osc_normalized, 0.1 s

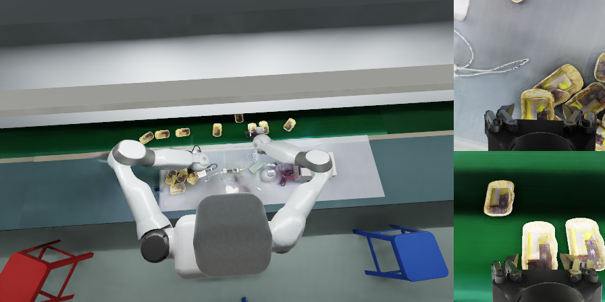R 635 -236 9, 57 3 -82, 6 -100 0, 72. L 378 139 60, 7 12 -99, -32 94 9, 82. Camera 53 -32 1374, 32 -1 -95, -6 -100 -1

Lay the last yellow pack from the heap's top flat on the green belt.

[0.000, 0.000, 0.000, 0.000, 0.000, 0.000, -0.63, 0.000, 0.003, -0.006, 0.000, 0.000, 0.000, -0.83]
